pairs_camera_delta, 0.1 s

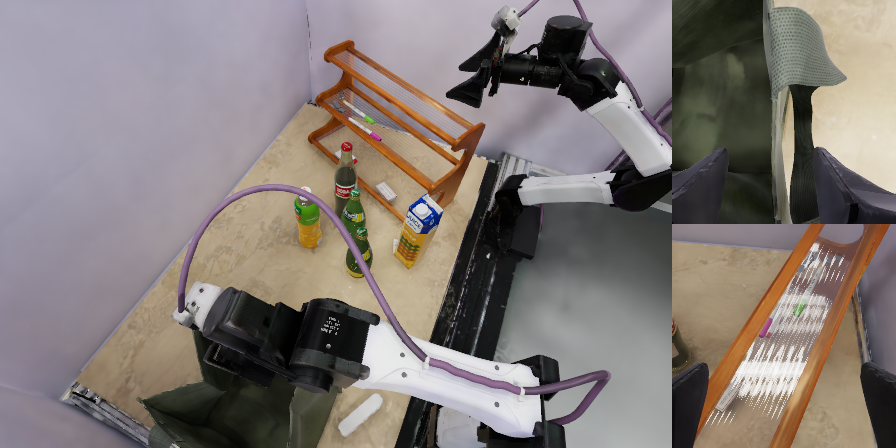R 275 -327 797, -88 -27 39, 43 -80 41, 90. L -126 193 568, -56 19 80, 34 -83 44, 50. Camera 874, 0 -56 -83

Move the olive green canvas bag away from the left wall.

R: rotation rx=+0.0 ry=-0.1 rz=+0.0 | L: position x=-3 y=+7 z=+12 rotation rx=-0.5 ry=-0.4 rz=-1.5 grip=-1
